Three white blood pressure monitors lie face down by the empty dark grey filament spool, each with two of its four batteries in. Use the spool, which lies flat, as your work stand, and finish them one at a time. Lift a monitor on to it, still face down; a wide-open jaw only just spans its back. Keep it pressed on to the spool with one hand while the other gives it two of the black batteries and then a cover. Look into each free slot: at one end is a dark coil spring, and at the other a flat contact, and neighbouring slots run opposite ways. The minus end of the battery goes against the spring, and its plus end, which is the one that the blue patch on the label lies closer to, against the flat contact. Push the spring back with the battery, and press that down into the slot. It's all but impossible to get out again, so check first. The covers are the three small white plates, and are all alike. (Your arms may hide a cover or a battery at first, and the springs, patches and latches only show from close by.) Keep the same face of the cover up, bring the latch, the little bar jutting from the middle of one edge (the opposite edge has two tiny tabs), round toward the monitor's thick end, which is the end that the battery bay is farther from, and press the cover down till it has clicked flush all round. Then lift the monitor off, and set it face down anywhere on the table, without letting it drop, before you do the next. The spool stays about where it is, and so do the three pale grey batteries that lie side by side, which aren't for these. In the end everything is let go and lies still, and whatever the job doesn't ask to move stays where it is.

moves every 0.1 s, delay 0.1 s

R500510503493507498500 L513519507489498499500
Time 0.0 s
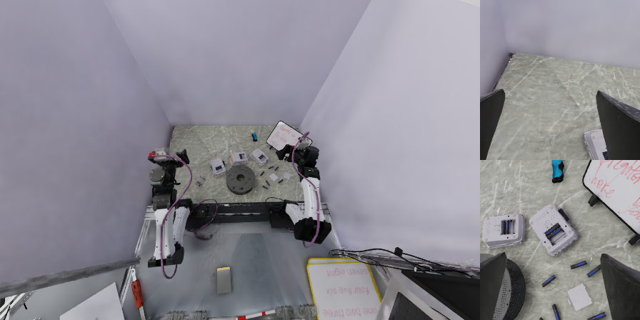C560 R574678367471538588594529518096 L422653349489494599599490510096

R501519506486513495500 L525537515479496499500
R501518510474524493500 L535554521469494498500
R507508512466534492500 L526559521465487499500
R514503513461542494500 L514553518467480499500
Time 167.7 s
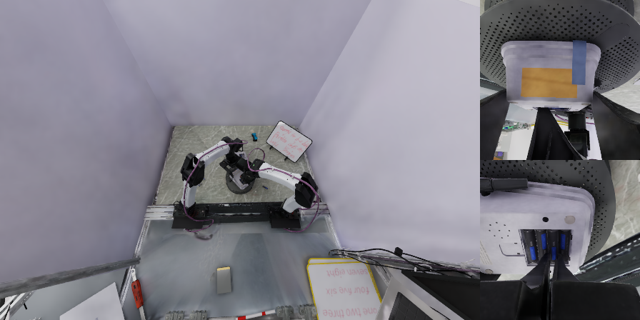C560 R514716332497597525565520427005 L503715347514598484574500567084

R525522506500504489500 L481538503499499516490
R521524504495502494500 L481538503498499516490
R521524504495501494500 L481538503498499516490
R522524503495501493500 L481538503498499516490
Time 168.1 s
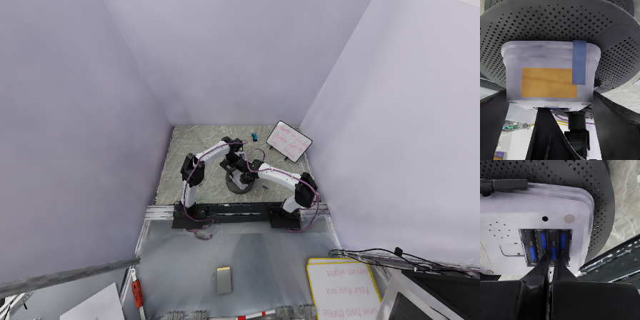C560 R514716332497597524564520426005 L503715347514598484574500567084

R522524503498501491500 L481538502499499516490
R522524503499502490500 L481538503499499516490
R523524503499502489500 L481538503498499516490
R523524503499502489500 L481538503498499516490
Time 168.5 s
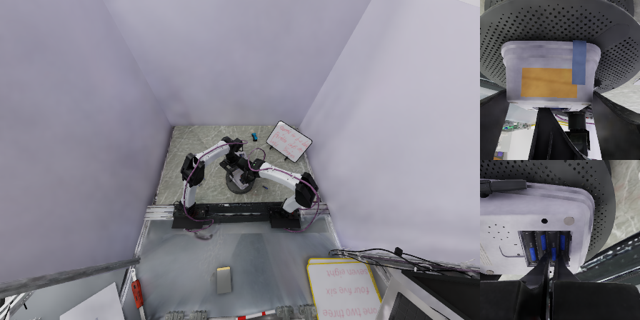C560 R514716332495597522564520426006 L503715347514598484574500567084

R522524503499502489500 L481538503498499516490
R522524503499502489500 L481538503499500515490
R511510501496499499500 L481538503499499515490
R500495499493497510500 L481538503498499516490
R501488497494497509508 L481538502498499516490
R502482496496498507508 L481538502498499516490
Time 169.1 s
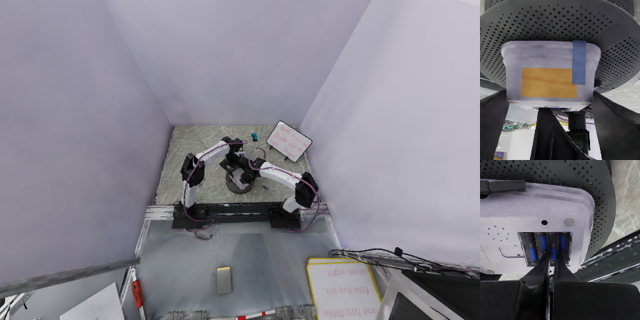C560 R515716332492598519564519425006 L503715347514598484574500567084

R512467498498492504507 L481538502498499516490
R521453499498486503500 L481538503498499516490
R542457507497476501500 L481538502498499516490
R559469508496467499500 L481538502498499516490
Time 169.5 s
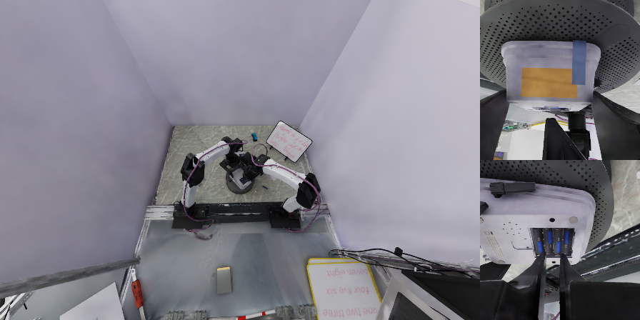C560 R517709335488598517566521428013 L503715347514598484574500567084

R571485504494459495500 L481538503499499515490
R573492502493453494500 L481538503499499516490
R569495502495449495500 L481538503498499516490
R567500505496446496500 L481538502498500516490
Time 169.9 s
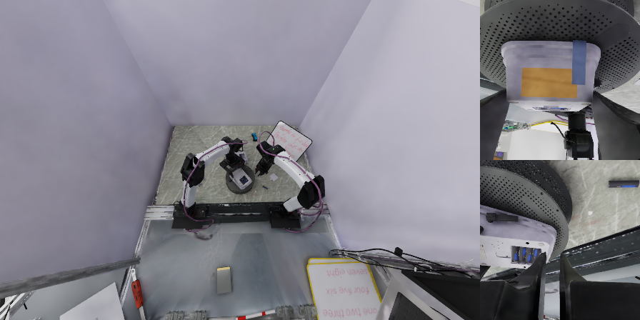C560 R539705342489599511584515447013 L503715347514598484574500567084

R562517504496442495515 L481538503498499516490
R558528505496438495515 L481538503498499516490
R549542505498437495527 L481538503499499515490
R544554504499438495517 L481538503499499515490
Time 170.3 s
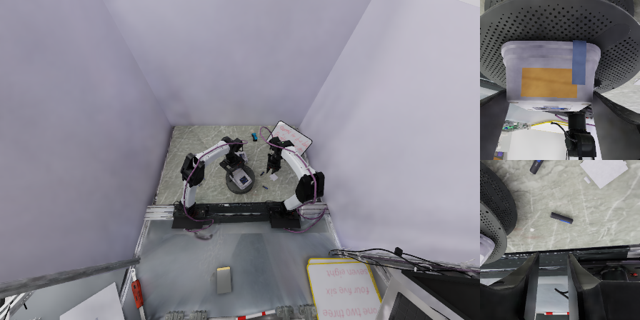C560 R559710346493600503599507490030 L503715347514598484574500567084

R540561508502439496527 L481538502498499516490
R540561515505441496516 L481538502498499516490
R528546517507456498512 L481538502498499516490
R516532516507471499500 L481538502498499516490
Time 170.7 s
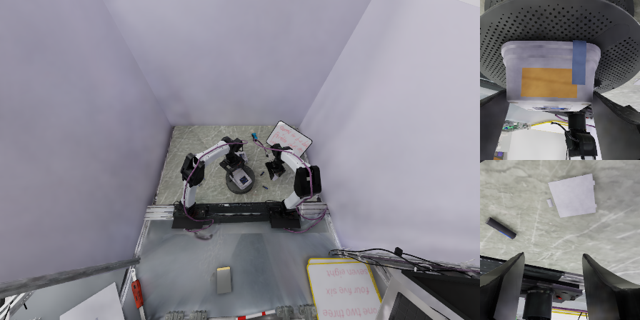C560 R571728345498600496591504541059 L503715347514598484574500567084

R505516514506483501500 L481538503498499516490
R501509510505491501500 L481538502498499516490
R500506504502495501500 L481538503498499516490
R500505500500497501500 L481538503498500516490
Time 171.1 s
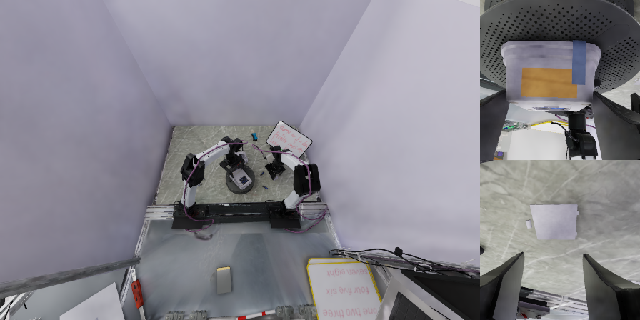C560 R574734349499600501583500556059 L503715347514598484574500567084

R500503498 L481538503498500516490
R500503497 L481538503499499515490
R500502497 L482538503499499515490
R500502497 L482538503499499515490
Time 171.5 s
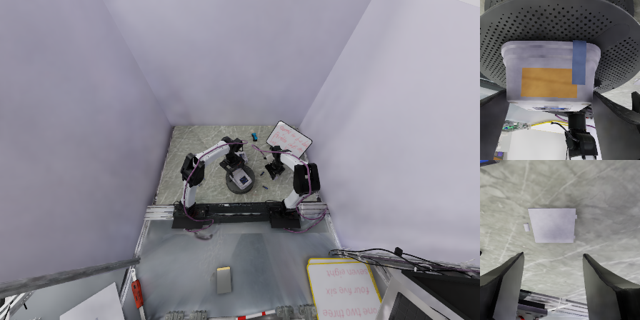C560 R574734349499600502582500557059 L503715347514598484574500567084

R500502497 L481538502498499516490
R500501497 L481538502498499516490
R499500498 L481538502498499516490
L481538502498499516490
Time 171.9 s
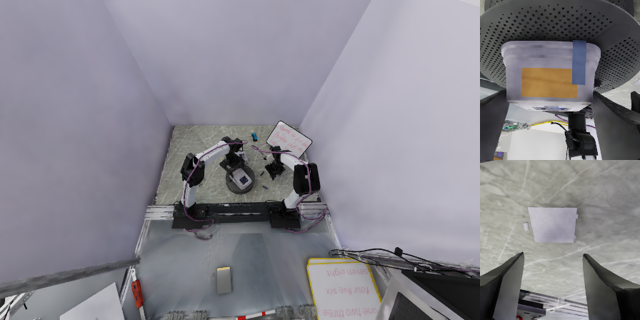C560 R574735349499600501581500558059 L503715347514598484574500567084

L481538503498499516490
L481538503498499516490
R499505499 L481538503498499516490
R500510499 L481538503498499515490
R500513500 L481538503499499515490
R500513502 L481538502499499515490
R499511503 L481538502498499516490
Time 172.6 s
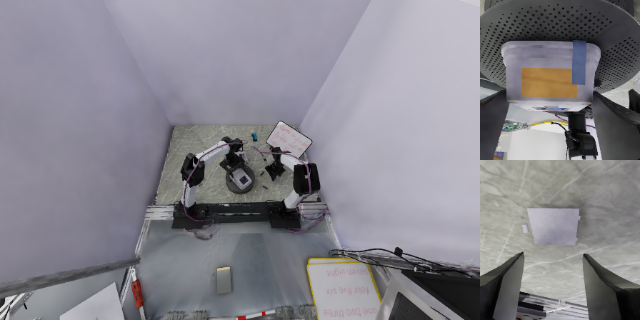C560 R575737348499600500581501558059 L503715347514598484574500567084

R499510503 L481538502498499516490
R499510503 L481538502498499516490
R499510502 L481538502498499516490
R499510501 L481538502498499516490
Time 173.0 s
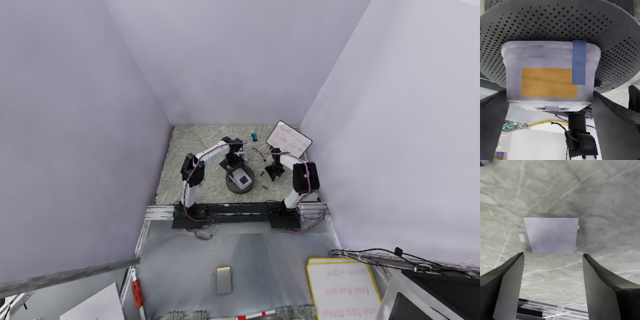C560 R575740348499600501581500558059 L503715347514598484574500567084

R498508501 L481538503498499516490
R498506502 L481538503498499516490
R498504502 L481538503498499516490
R498503501 L481538502498500515490
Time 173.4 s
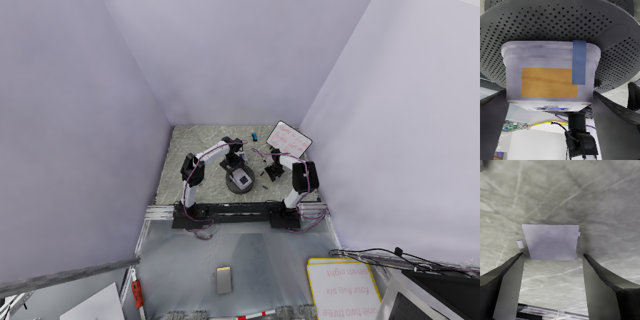C560 R575741348499600501581500558059 L503715347514598484574500567084

R499502500 L481538503499500515490
R499502500 L481538503498499516490
R499502500 L481538502498499516490
R499502500 L481538502498499516490
R499502500 L482538502498499516490
R499502500500500501474 L481538503498499516490
R499502500500500501474 L481538503498499516490
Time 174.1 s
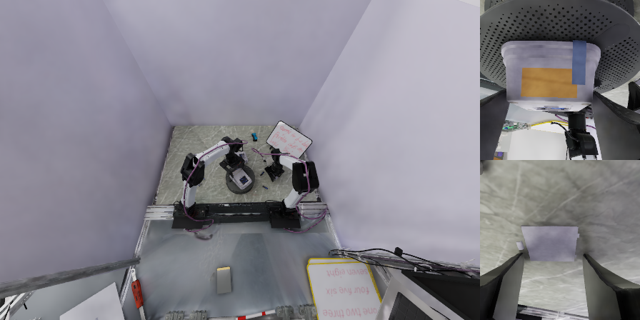C560 R575742348499600502581500558057 L503715347514598484574500567084

R498502499500500501480 L481538503499499516490
R498502499499500501490 L482538503498500515490
R498502499499500501490 L481538502498499516490
R498502499499500501490 L481538503498499516490
R498501499 L481538502498499516490
R498500499 L481538503498499516490
R493477497499506502490 L481538503498499516490
R488455496498512503490 L481538502498499516490
R474436494498527505490 L482538503499499515490
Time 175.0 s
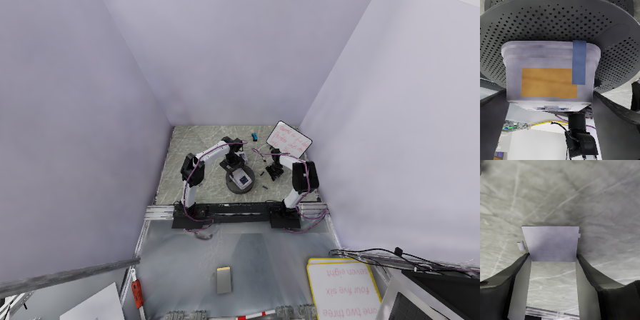C560 R575741348499600501582501557044 L503715347514598484574500567084

R463422493499539506490 L482538503499499515490
R453422486499550508490 L481538502498499516490
R448428476496556510490 L481538502498499516490
R441442471494558510490 L481538503498499516490
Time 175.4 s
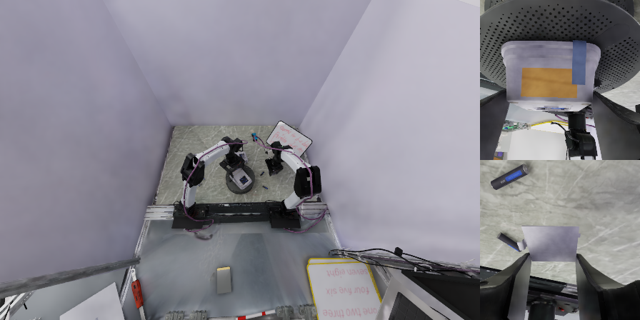C560 R565722349492600505595506529044 L503715347514598484574500567084

R435450470495558510490 L481538503498499516490
R427465472497555509490 L481538503498499516490
R424476474499553508490 L481538503498500516490
R424484479502552508490 L481538503498500515490
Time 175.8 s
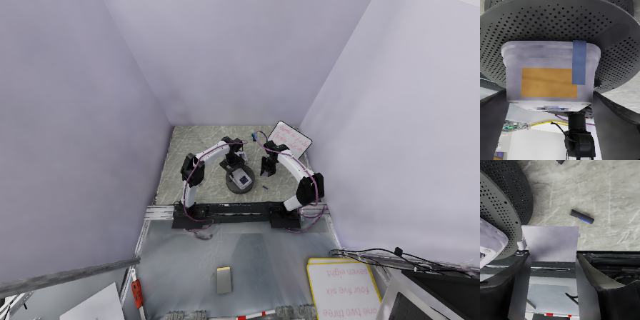C560 R545711341486599505598515483044 L503715347514598484574500567084

R426490482503552507490 L482538503499499515490
R427494487505553506490 L482538503499499515490
R428495491507553505490 L481538502498499516490
R451499501507542504490 L481538502498499516490
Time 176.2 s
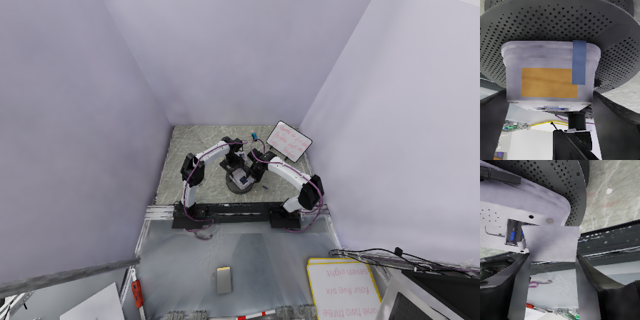C560 R522709330484598509583519448044 L503715347514598484574500567084

R473503511507531503490 L481538502498499516490
R490500519508521503490 L481538503498499516490
R498499518507514501490 L481538503498499516490
R501500512506509500490 L481538503498499516490
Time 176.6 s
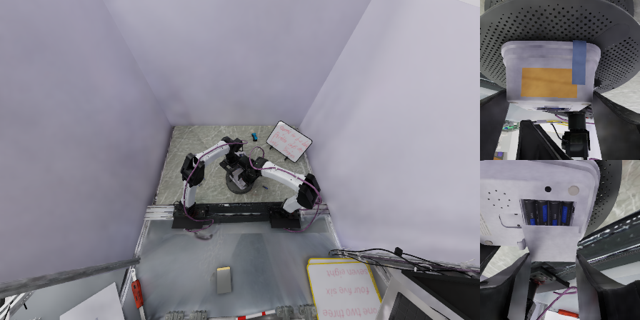C560 R511711328484598514567521429044 L503715347514598484574500567084

R502498510505506499490 L481538502498499516490
R503498509505505499490 L481538503498499516490
R503498508505504499490 L481538503499499515490
R503498508504504499490 L481538503499500515490
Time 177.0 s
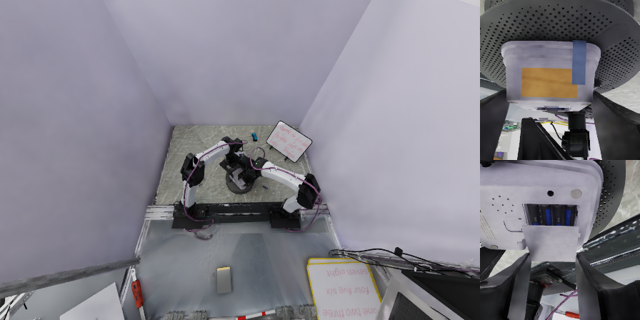C560 R511712329484597516565522427044 L503715347514598484574500567084

R503498506504503499490 L482538502498500516490
R503497504503502499490 L481538502498499516490
R502497502 L481538502498499516490
R501497501 L481538503498499516490
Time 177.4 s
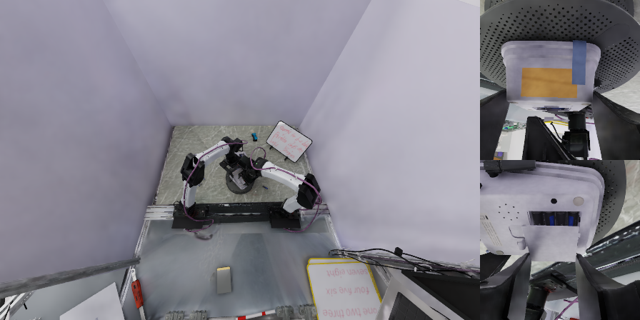C560 R512712331486597519563524426044 L503715347514598484574500567084

R500497499 L481538503498499516490
R499497499 L481538503498499516490
R499497499 L481538503499499516490
R499498498 L482538503499499515490
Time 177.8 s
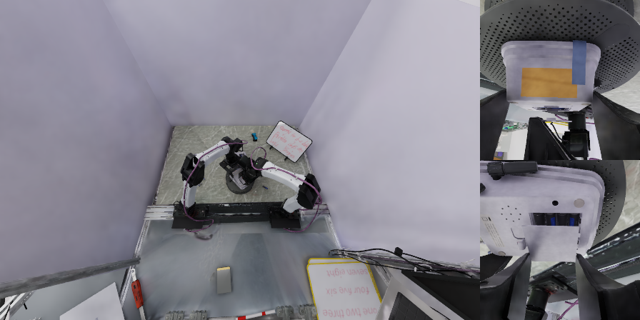C560 R512712332487597520562524426044 L503715347514598484574500567084

L481538503498499516490
L481538503498499516490
L481538503498499516490
R500502499498499500490 L481538502498499516490
R500504499497499500490 L481538503498499516490
R500505499497499500490 L481538503499499516490
R499507498496499499490 L481538503498499516490
R499508498496499499490 L481538503498499515490
R499509498496499499490 L481538503498499516490
R499510498495499498490 L481538502498500516490
R499511498495499498490 L481538502498499516490
R500511498495499498490 L481538503498499516490
R500510499496499498490 L481538503499499516490
R500508499496499499490 L481538502498499515490
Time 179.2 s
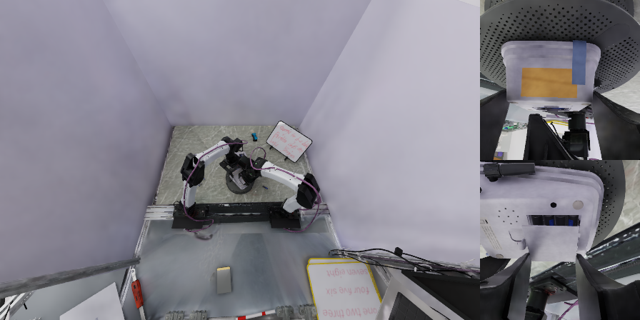C560 R512713331487597519563523425044 L503715347514598484574500567084

R500508499496499499490 L481538502498499516490
R500508499496499499490 L481538503498499516490
R499507499496499499490 L481538502498499516490
R499507498496499499490 L481538502498499516490
R499506498497499499490 L481538503498499516490
R499502499 L481538503498499516490
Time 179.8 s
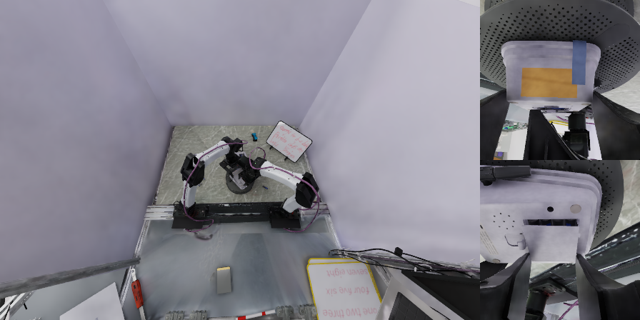C560 R512714331488598517563520425044 L503715347514598484574500567084

L481538503498499516490
L482538503499500515490
R499501500500499500514 L482538503499500515490
R499501500500499500512 L482538503498499516490
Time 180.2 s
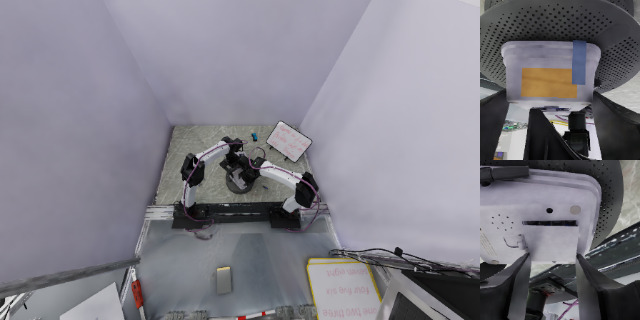C560 R512714331488598516563520425045 L503715347514598484574500567084

R499500500500499500510 L481538502498499516490
L481538503498499516490
R500497501 L481538503498499516490
R500497501 L481538503498499516490
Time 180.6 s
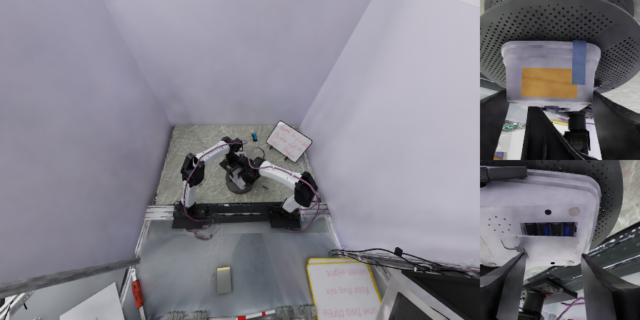C560 R512715331489598515564519425056 L503715347514598484574500567084

R499490501502500503500 L481538503498499515490
R499484501504500505500 L482538503499499515490
R503483505504500505500 L482538503498499516490
R507483509504500505500 L481538502498499516490
R511487513503499504500 L481538502498499516490
R513491514502499502500 L481538503498499516490
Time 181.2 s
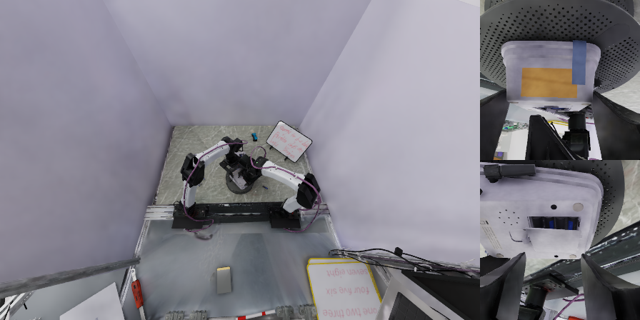C560 R513712332486597517563523426056 L503715347514598484574500567084

R508493509502498502460 L481538503498499516490
R503493504502498502460 L481538503498499516490
R500493500501498502466 L481538503499499515490
R499493500501499502493 L482538503499500515490
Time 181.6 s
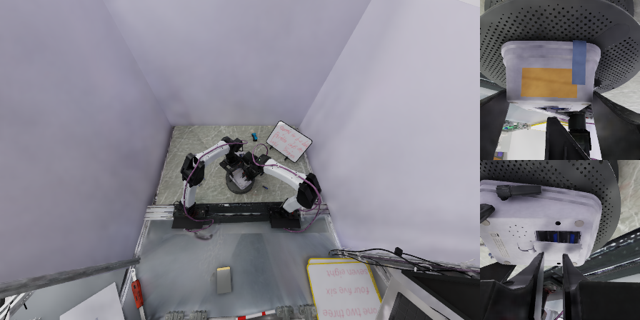C560 R516712335485597517564523426016 L503715347514598484574500567084

R499493500 L481538502498499516490
R500493501 L481538502498499516490
R500494501 L481538502498499516490
R500495501 L481538503498499516490
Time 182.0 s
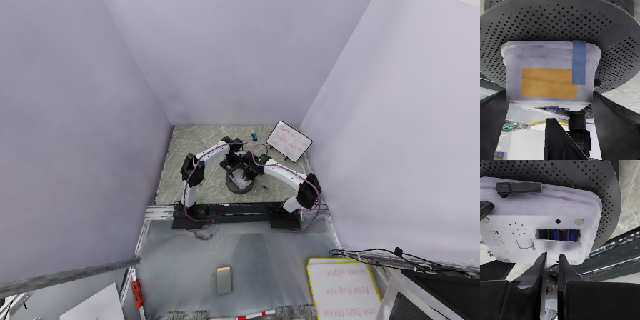C560 R516711335484597517564523427011 L503715347514598484574500567084

R500501501500501500500 L481538503498499516490
R500507501498501498500 L481538503498499516490
R500511500497501497500 L481538503498499516490
R500514500497501496500 L482538502498499516490
R501516500496500496500 L482538503499499515490
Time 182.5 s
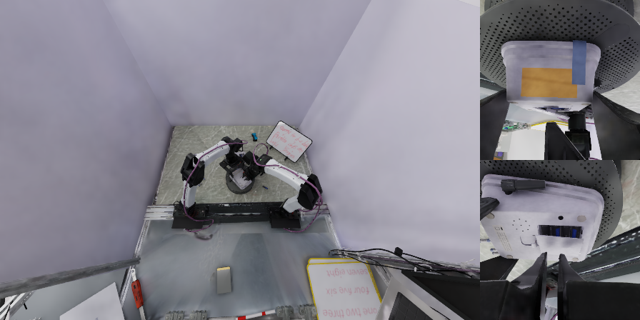C560 R515710335484597518564525427011 L503715347514598484574500567084

R501517500496501495500 L482538503499500515490
R501516499496501496500 L481538503498499516490
R501516499496500496500 L481538503498499516490
R507522498496501493500 L481538502498499516490
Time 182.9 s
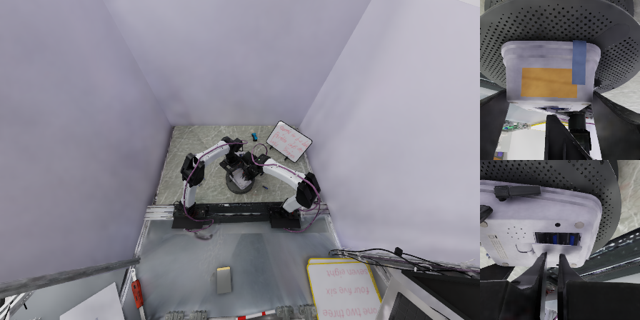C560 R516713335486598516565521427011 L503715347514598484574500567084

R512527498496501491500 L481538503498499516490
R515531497496501489500 L481538503498499516490
R516530497497501490500 L481538503498499515490
R518533496497502488500 L482538503498499515490
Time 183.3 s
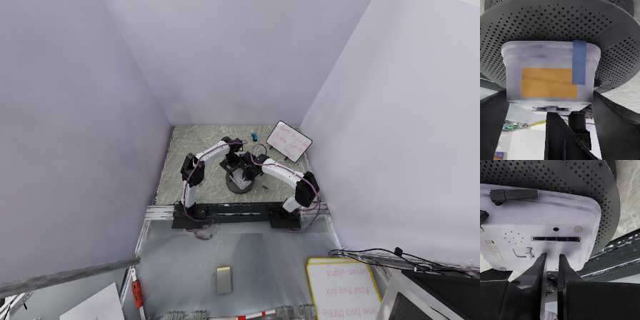C560 R516714335487598515565520426011 L503715347514598484574500567084

R521536496497502487500 L482538502499499516490
R522534496497502487500 L481538502498499516490
R523537495497502486500 L481538502498499516490
R525539495496502485500 L481538503498499516490
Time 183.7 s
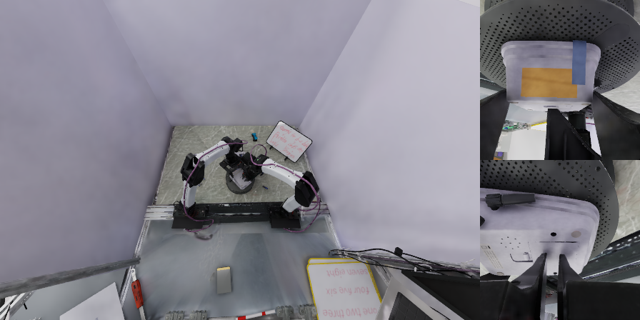C560 R516715335488598515565519426011 L503715347514598484574500567084

R527541495496502484500 L481538503498499516490
R528544494496502483500 L481538503498499516490
R529545494496502482500 L481538503498499515490
R529545494495502482500 L481538503498500515490
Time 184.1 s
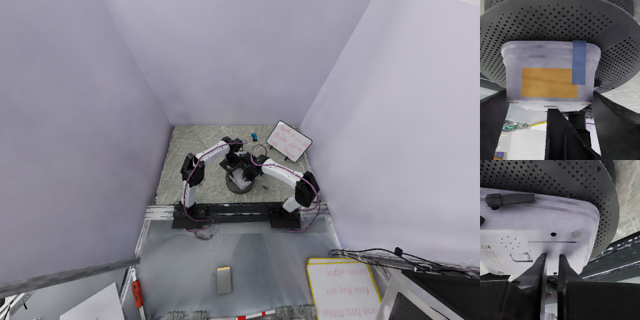C560 R516715335487598515565520426011 L503715347514598484574500567084

R529544494495502482500 L481538502498500516490
R529543494496502482500 L481538502498499516490
R529542494496502483500 L481538502498499516490
R529543494496502483500 L481538503498499516490
R529543494495502482500 L481538502498499516490
R529543494495502482500 L481538503498499516490
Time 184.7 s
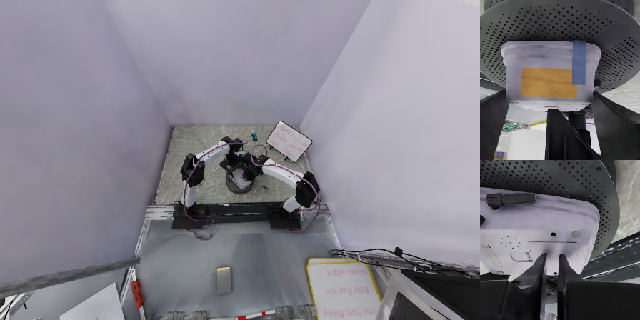C560 R516715335486598516565521427011 L503715347514598484574500567084

R529543494495502482500 L481538502498499516490
R529542494495502482500 L481538503498499516490
R521530496497502487500 L482538503499499515490
R513518497498501492500 L481538503498499516490
R506506499500501497500 L481538502498499516490
R498497500500500501500 L481538502498499516490
R500491499 L481538502498500516490
R501484498 L481538503498499516490
R514472499500496499500 L488522501499499510490
R527463501500491497500 L495506500499499504490
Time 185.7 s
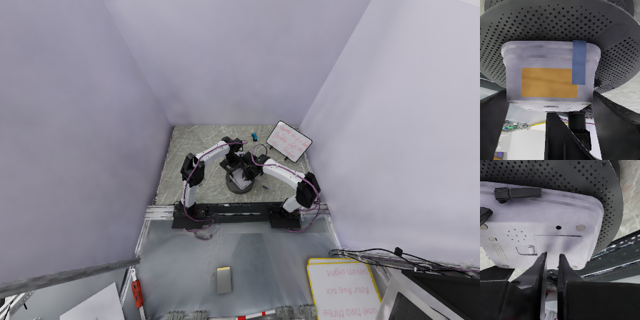C560 R515712336485597517564523427011 L503715347514598484574500567084

R534472509501479494500 L501490499499499498490
R534485513502467490500 L508474498500498493490
R531502516502457488500 L508473498500499493490
R529510518502451486500 L507471499500499494490
